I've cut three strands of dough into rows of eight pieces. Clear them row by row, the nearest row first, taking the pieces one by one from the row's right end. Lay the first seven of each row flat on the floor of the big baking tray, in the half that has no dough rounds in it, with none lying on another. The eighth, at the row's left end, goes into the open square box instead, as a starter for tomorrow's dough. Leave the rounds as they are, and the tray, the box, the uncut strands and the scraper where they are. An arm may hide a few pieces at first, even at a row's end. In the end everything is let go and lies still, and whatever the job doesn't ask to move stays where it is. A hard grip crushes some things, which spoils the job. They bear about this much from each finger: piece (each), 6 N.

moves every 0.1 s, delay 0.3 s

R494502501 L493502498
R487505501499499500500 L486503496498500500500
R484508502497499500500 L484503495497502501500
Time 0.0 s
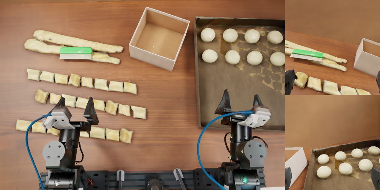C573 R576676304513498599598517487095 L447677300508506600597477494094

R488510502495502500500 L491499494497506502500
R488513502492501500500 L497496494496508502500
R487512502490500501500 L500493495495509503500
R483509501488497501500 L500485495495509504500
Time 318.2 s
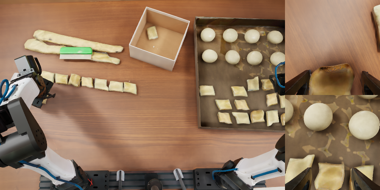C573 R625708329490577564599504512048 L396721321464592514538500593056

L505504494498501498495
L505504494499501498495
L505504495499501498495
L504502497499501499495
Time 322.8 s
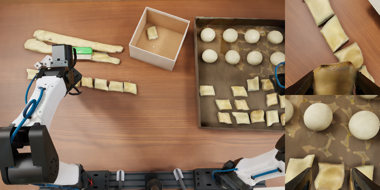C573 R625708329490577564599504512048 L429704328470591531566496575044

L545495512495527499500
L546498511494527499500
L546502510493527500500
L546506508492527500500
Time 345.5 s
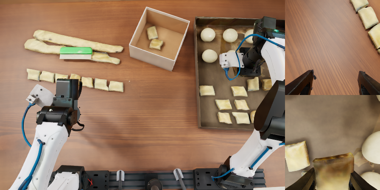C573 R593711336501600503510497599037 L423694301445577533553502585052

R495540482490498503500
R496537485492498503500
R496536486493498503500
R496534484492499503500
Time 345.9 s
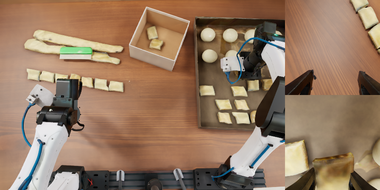C573 R595716335500600501508499600037 L423694301445577533553502585052

R497525490494499502500
R498518497497499501500
R498517497497499501500
R498517495496499502500
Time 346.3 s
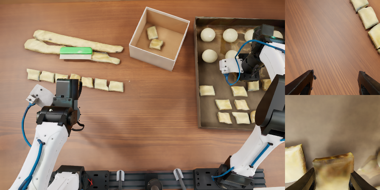C573 R595719335500600500508499600037 L423694301445577533553502585052

R498517494496499502500
R498517494496499502500
R498517494496499502500
R498517494496499502500
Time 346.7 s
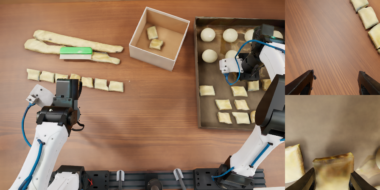C573 R595719336500600501508499600037 L423694301445577533553502585052

R497517494496499502500
R497514494496499502500
R498509495497499501500
R498505496
R498503497
R499502498
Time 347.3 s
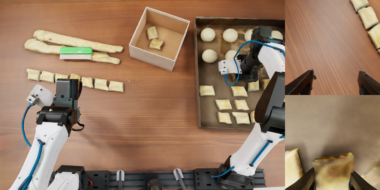C573 R595723335500600499507501600037 L423694301445577533553502585052

hold
hold
hold
hold
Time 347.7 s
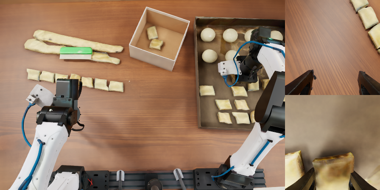C573 R595724334499600498506502600037 L423694301445577533553502585052

hold
R499500500500500500509
R499500500500500500509
R500494501502500500505
R500488502503500500500
R500479503505500499500
R501469504507500498500
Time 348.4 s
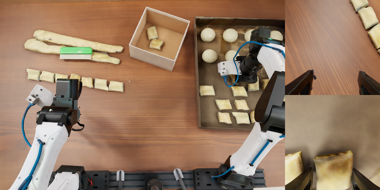C573 R595724334499600497506503600045 L423694301445577533553502585052

R502460505509500498500
R501454504510500497500
R493456502508500498500
R486460501505501498500
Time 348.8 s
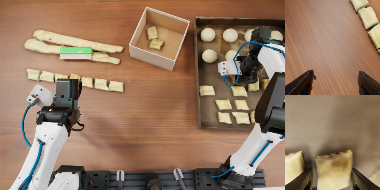C573 R594722334499600499506501600045 L423694301445577533553502585052

R475466501504501499500
R465469504504501499500
R461469505505502499500
R461469504505504499500
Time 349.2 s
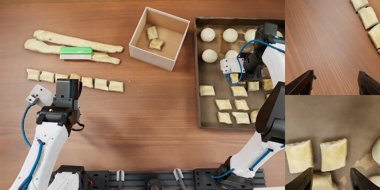C573 R593713333500600503506497600045 L423694301445577533553502585052

R461470504505505500500
R461470504505505500500
R461469505505505500500
R460468507506505501500
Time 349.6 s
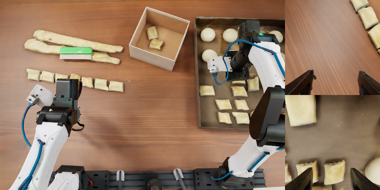C573 R579709333499600501504499600045 L423694301445577533553502585052

R460466508507505501500
R460466507507505501500
R459466507507505502500
R458467507507506503500
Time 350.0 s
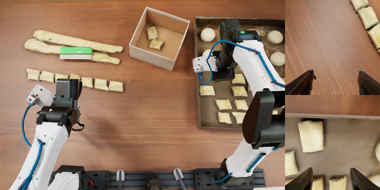C573 R566706331499600499504501600045 L423694301445577533553502585052

R457468506506506503500
R457470505505506503500
R456472504504505504500
R457476504503505504500
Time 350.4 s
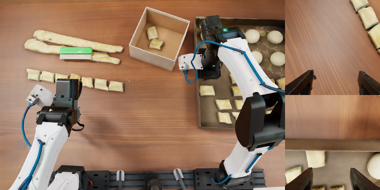C573 R553702331498600500505501600045 L423694301445577533553502585052

R456482503502505504500
R456485502501505503500
R456490501501506503500
R455495502501506503500
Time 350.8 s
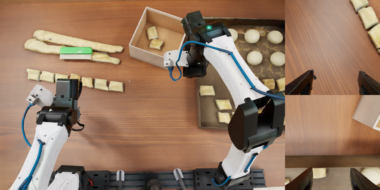C573 R539695332495600502507499600045 L423694301445577533553502585052

R457501501501505504500
R457505501501505504500
R458507501501505504511
R456507503502505504511
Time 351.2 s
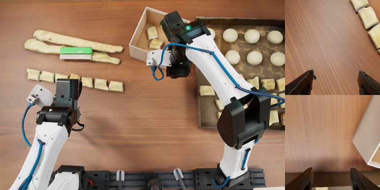C573 R526695331494600500508500600045 L423694301445577533553502585052

R456507503502505504505
R455506503502504504500
R455506503502504504500
R455506503502504504500
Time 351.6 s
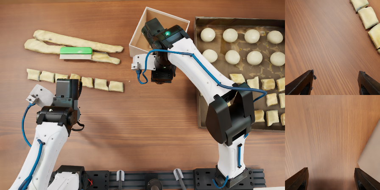C573 R514701329492600498510503599055 L423694301445577533553502585052

R455507503502504504500
R455507503503504504500
R455508502503504504500
R455507502502504504500
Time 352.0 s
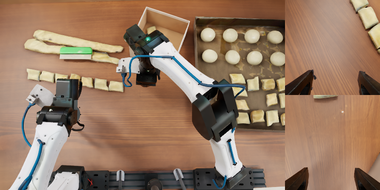C573 R501707329491600497511504599055 L423694301445577533553502585052

R457507502502504504500
R463506502502504503500
R470504501502503503500
R475501502502503503500
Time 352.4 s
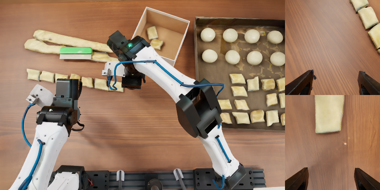C573 R488713329490599498512503599055 L423694301445577533553502585052

R478500502502503502500
R480498502502502502500
R482498501502502502500
R486497500
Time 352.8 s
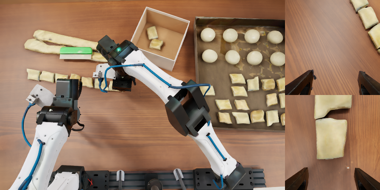C573 R480717329488599498513503599055 L423694301445577533553502585052

R487496500
R486496500
R485497500
R487497500
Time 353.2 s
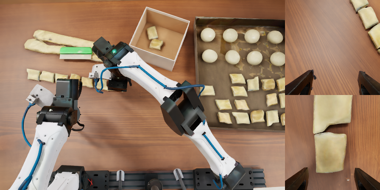C573 R477719329488599499514503599055 L423694301445577533553502585052

R490495500
R493493500
R493492501
R493492501
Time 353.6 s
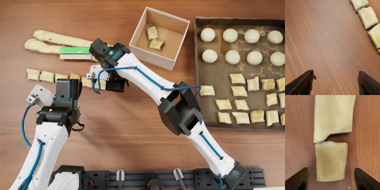C573 R474721329487599499514503599055 L423694301445577533553502585052

R493492501
R495493500
R498496500
R499498500
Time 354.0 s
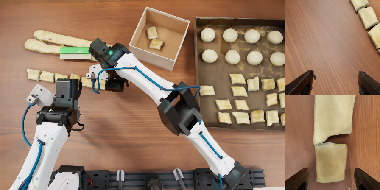C573 R474720329487599500514502599055 L423694301445577533553502585052

R500498502
hold
hold
hold
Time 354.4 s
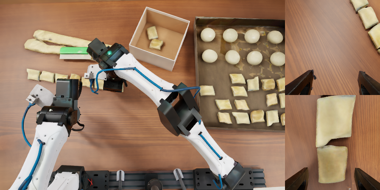C573 R473719329486599500515502599055 L423694301445577533553502585052

hold
R504508498499500499500
R506517496498501498500
R507521496498501498500
R505520497
R504516498
R504514498
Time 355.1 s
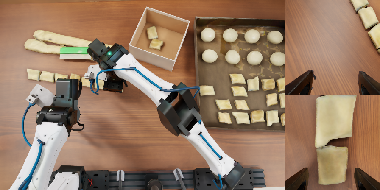C573 R473721329487599500515502599055 L423694301445577533553502585052

R503512499499501499495
R502509500500501500495
R502508500500501500495
R503508498499501499495
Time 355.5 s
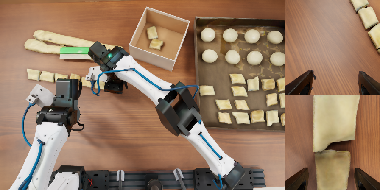C573 R473724329487599500515502599054 L423694301445577533553502585052

R504507498499500499495
R504507498499500499495
R504507498499500499495
R504507498499500499495
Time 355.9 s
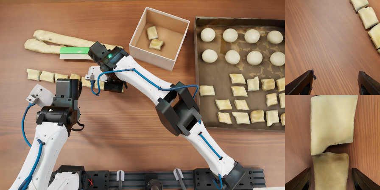C573 R472724329486599501516501599047 L423694301445577533553502585052

R504505498499500499495
R502502499499500499495
R501500500500500500495
hold
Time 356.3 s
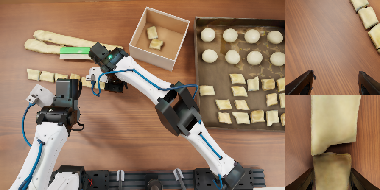C573 R473726329486599500516502599041 L423694301445577533553502585052

hold
hold
hold
hold
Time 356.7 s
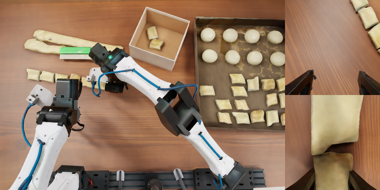C573 R473726328487599500516502599036 L423694301445577533553502585052

R501493501
R502486501501501501500
R501471501502500503500
R500457501504500504500
R498458501504500504500
R496462503505500505500
R497472504504500504500
R498479502503500503500
R499481501502500502500
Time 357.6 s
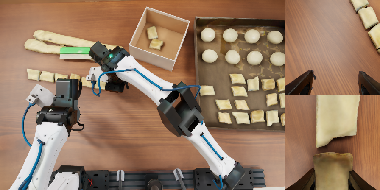C573 R474722328486599501516501599036 L423694301445577533553502585052

R499480502502500502500
R497480503503500503500
R496484504503500503500
R497489503
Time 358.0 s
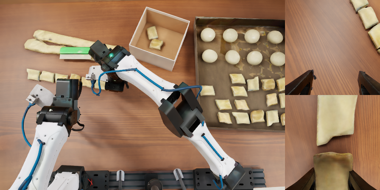C573 R474720328486599501516501599036 L423694301445577533553502585052

R499496502
R498500502
R498500502
hold
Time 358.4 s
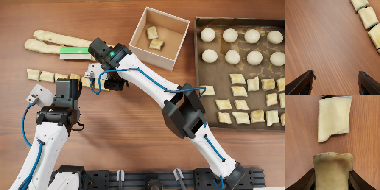C573 R473716328484599503516499599036 L423694301445577533553502585052

R500503500
R500503500
R500503500
R501504500
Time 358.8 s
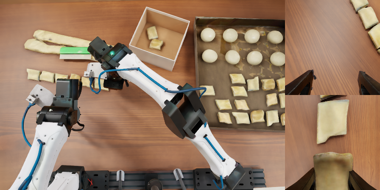C573 R473715329483598504516499599036 L423694301445577533553502585052

R501505499
R501505499
R505504499
R509502500
R517500498
R524497499
R531488503
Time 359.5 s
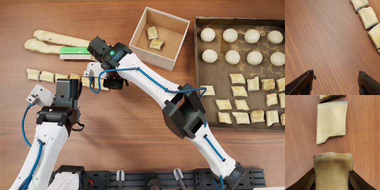C573 R473714329482598504516498599036 L423694301445577533553502585052

R535479505502498502500
R539476504501497502500
R540478503501496502500
R540482502500495502500
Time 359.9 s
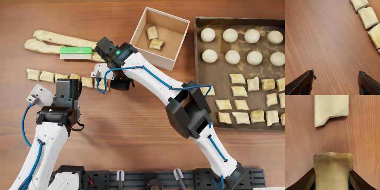C573 R481716328486599502517501599036 L423694301445577533553502585052

R540484500500495502500
R539484499499494502500
R539484499499494502500
R539484498499494502500
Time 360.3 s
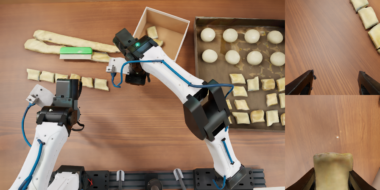C573 R495709331486599503517500599036 L423694301445577533553502585052

R540485496499494502500
R541485495498494502500
R540485494498493501500
R540486495498493501500
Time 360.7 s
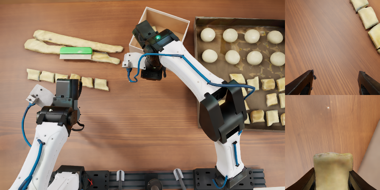C573 R508705333486599503514499599036 L423694301445577533553502585052

R539487495498493502500
R540490495498493502500
R540493494498493502500
R539501494498493502500
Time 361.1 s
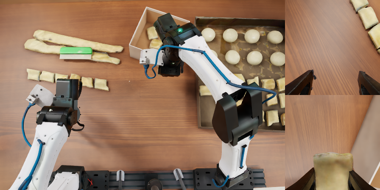C573 R522700334487599502512499599036 L423694301445577533553502585052

R538507494498493502500
R538513494498493502500
R537515494498494502500
R535517493498494502500
